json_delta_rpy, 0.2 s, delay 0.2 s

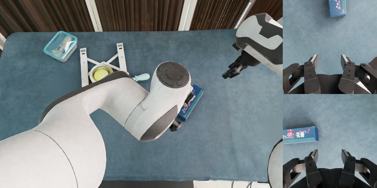R 624 -364 153, 6 28 -96, 77 -62 -14, 51. L 414 -88 168, 0 0 -100, -66 -75 0, 48. Camera 206 -30 867, 40 1 -91, 1 -100 -1

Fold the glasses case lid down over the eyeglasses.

{"done": true}
